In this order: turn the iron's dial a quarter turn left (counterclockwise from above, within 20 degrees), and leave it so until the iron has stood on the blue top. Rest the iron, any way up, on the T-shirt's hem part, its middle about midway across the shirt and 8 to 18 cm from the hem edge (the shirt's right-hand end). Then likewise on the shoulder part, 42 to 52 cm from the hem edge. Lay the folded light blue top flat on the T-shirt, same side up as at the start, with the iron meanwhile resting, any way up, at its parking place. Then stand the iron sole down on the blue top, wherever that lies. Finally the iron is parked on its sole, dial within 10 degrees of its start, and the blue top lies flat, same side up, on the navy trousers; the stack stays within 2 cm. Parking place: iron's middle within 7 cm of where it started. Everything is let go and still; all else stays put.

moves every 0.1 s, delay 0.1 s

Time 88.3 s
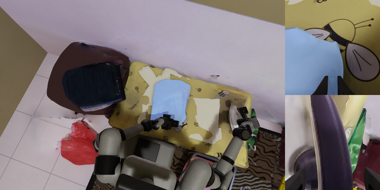C574 R669769283542584535585450516058e586718203 L556789280579562498484517403009e442729245

L502505492
L502503492498501500530
L502503493498501500530
L502502494499500500525
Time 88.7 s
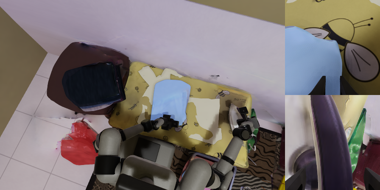C574 R669769283542584535585450516058e586718203 L557790279579561497484516403023e443729245

L502502495499500500506
L502502495
L502501495
L501501496
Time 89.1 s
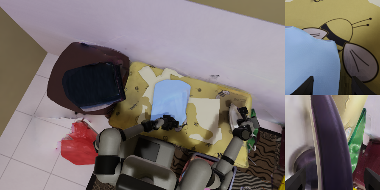C574 R669769283542584535585450516058e586718203 L557791279579561497484516403038e443730245

L501500497
L501500497
L501500498
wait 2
R500500500500500500460 L500494499
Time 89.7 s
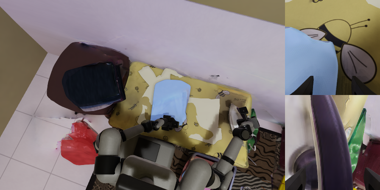C574 R669769283542584535585450516058e586718203 L557791278579561496484515402038e443730244

R500500500500500500460 L499489499
R500500500500500500460 L496476501
R500500500500500500469 L492469504
R500498500500500500469 L488466507499499502500
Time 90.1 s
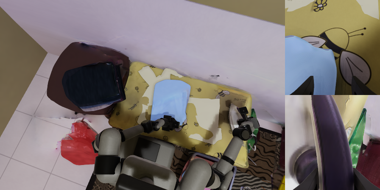C574 R669769283542584535585450516032e586718203 L557784277580560496484515402038e440729244

R500495500500500500469 L483469510499497503500
R500495500 L484476512500497502500
R500489500 L479484516498496503500
R501485499 L472487522497494504500
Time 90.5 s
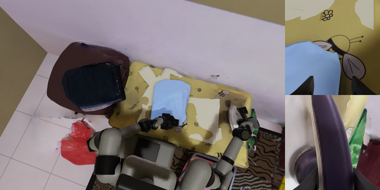C574 R669769282542584535585451517032e586718202 L552773279579562497487513402038e434725246

R503482500 L473486523498494504500e484493500
R503476502 L473489521498494504500e486493500
R502471504501500497490 L472490521497493503500
R502468505502499496490 L469493522496493504500
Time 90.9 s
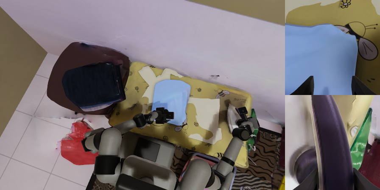C574 R666767282539586534587454518032e586718201 L542767289576565503495510401038e429722247

R496471506501497496490 L469492523496493505500
R489475507501496497490 L470490522496493504500
R484477510501496497490 L470490521497493504500
R478479512501495497490 L470492520496494504500e484484509
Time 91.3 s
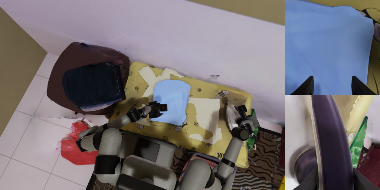C574 R662760284538585536586453521032e587718198 L531764297572569506504505400038e424719247

R473481513501493497490 L471491520496494504500e485482511
R470483514501492498490 L469491524498493505500
R484487508500496498490 L481490519500495503500
R485487509501496497490 L482492514498496502500
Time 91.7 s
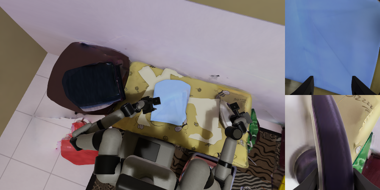C574 R649757289534585540584453529032e586719194 L519761306567574509514499401038e418714250

R479486512501494496490 L477490517497494503500
R468485517502492497490 L469489525498493505500e489483510
R481488511501495498490 L483493513498497502500e491484510
R484489509501496498490 L481492516499496503500
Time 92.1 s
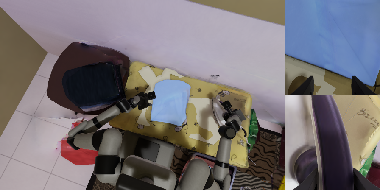C574 R638756293531585542581453536032e585719193 L511758311564576510521495402038e415711251

R479488511501495496490 L474490522498493504500
R467488517502492497490 L470488526498492505500
R479490512502494498490 L481493515498496503500
R484489509502496498490 L482493514498496502500e493485508
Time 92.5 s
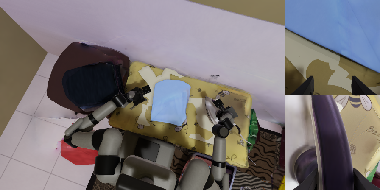C574 R627755296527585545577453542032e585719192 L502755319559579513530494405038e413707254

R479488512502495497490 L476491518497494503500e492483509
R467488517502492498490 L468486529499493505500
R480489513502495498490 L480489519500496503500
R485485513503496497490 L486493511499497502500
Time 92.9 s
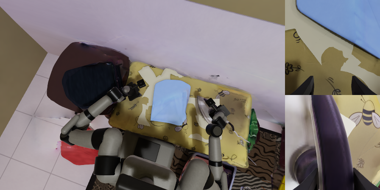C574 R617756299523586546574454548032e585719192 L494753325556582514536492407038e411702256

R481484515503495496490 L484492512498496502500
R467486519503491497490 L479491517497495503500
R480488514503494498490 L486493512499496502500
R485485513503496497490 L492492509
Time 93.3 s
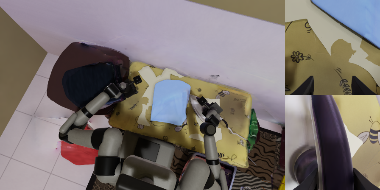C574 R605756303519586548570454555032e585719194 L487751329552584514541490410038e410700258

R480484517504495496490 L493494506499498500500e496489504
R467486519504492498490e498501512 L492494507e496487506
R480487514504495498490 L492495508
R482485515504496498490 L498495505
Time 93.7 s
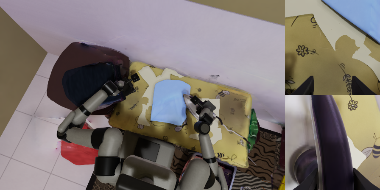C574 R595756306516586549565454560032e585719196 L484750331551585514544488411038e409697259

R475485519504494497490 L500496502
R465487520503492499490 L500497503
R480489514503495499490 L500496503
R485488514503496499490 L500496503
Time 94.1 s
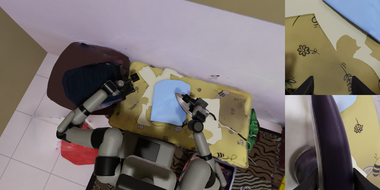C574 R583756310511586551559453566032e584719200 L483750331551585514544488411038e409696259

R478489518503495498490 L500497502
R465490520503493499490 L500497502e499493503
R477489515503495500490 L500498501e499492504
R483489515504496499490
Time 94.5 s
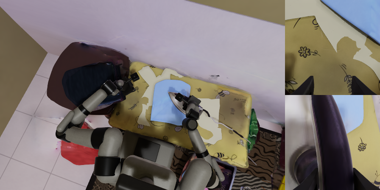C574 R572756314507586551553454571032e583720205 L483749332551584515544489411038e409695259

R479491518504495498490 L501502499
R465493520504492499490 L501502498
R464496519504492500490
R474496519505494499490
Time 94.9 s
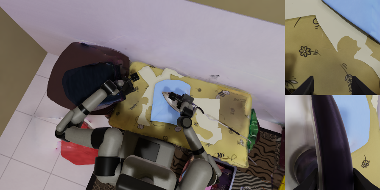C574 R561759318503586551548454575032e580720209 L483749332551585515544489411038e409694260

R484494517505496498490
R489498513504497499490
R493500512504498499490 Le499493503
R495502510504499499490 Le499492503
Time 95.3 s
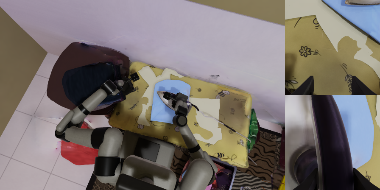C574 R555762321501586552544453577032e577722211 L484749332551585515544489411038e409694260

R495498508504499500490
R496496507503499500490
R497498506
R498500506
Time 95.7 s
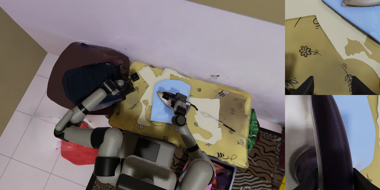C574 R555765322501585553543452576032e576723212 L483749332551585515544489411038e408693260

R498501505
R498500504
R498501504
R498502504 Le499493503
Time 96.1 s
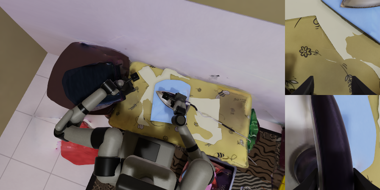C574 R555766322502585553543451576032e575724212 L483749332551585515544489411038e408692260

R498501504502500500527 Le499493503
R498499503502500500527
R499499502501499500525
R499500501501499500506
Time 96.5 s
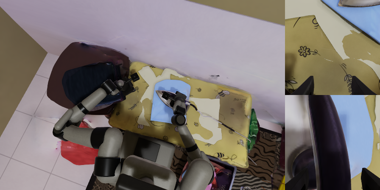C574 R554766323502583555542450575055e574724212 L484749332551585515544489411038e408691261

hold
hold
hold
hold
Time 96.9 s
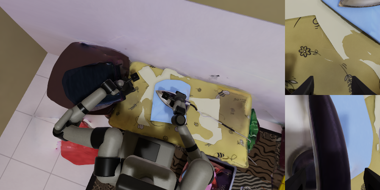C574 R554766323501583555542449575058e574724212 L483749332551585515544489411038e408691261

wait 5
R500500500500500500460
R500500500500500500460
R500500500500500500460
R500499501500500500469
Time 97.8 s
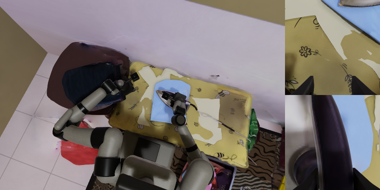C574 R554766323501583556542449575032e574724211 L483749332551585515544489411038e408691261

R500499501500500500469
R500499500500500500469
R500497500
R500495500
R500488500
R499480500
R504472500501501500490
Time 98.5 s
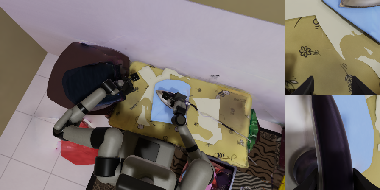C574 R554765322500584554542451576032e575724211 L483749332551585515544489411038e408691261

R509467502502502499490
R521469500503505499490
R531474496503507499490 Le500494503
R525483496502505499490 Le499493503
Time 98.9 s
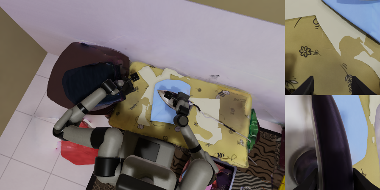C574 R558757321502584554546452575032e579721211 L484749332551585515544489411038e408690261

R524491493501505499490
R527491491501506500490 L499499502
R538489491502509499490
R527490496502506499490
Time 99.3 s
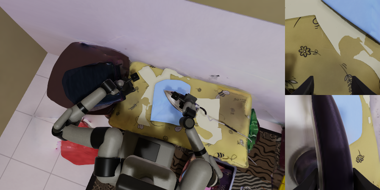C574 R569755317506585553551452571032e582720206 L483749332551585515544489411038e408689261

R521492494502505500490
R525491492502506500490
R539490491502508498490
R527491495502506498490
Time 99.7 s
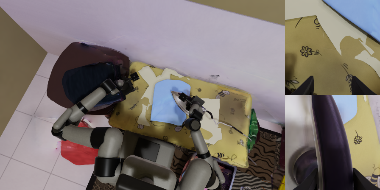C574 R578755313509585552556452567032e583720202 L483749332551585515544489411038e407689261

R522492495502505499490 Le500494503
R527492494502506500490 Le500493503
R539491491502508498490
R527491496502505497490
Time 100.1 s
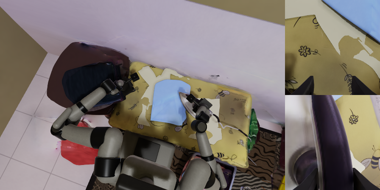C574 R592754309515585550564453561032e584719198 L483749332551585515544489411038e407687262

R521494495502504499490
R527494493502506500490
R539491491503508498490
R525491497502504497490
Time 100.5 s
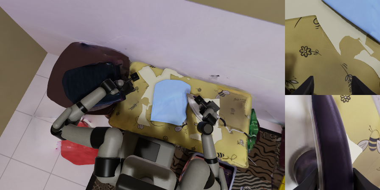C574 R603754305519585549569453555032e585719195 L483749332551585515544489411038e407687262

R524494496501504498490 L504502497
R529493493502506498490 L507503494500501500500
R540491490502508497490 L508502493501502500500e500497501
R526492496502505498490 L506501495e499495501
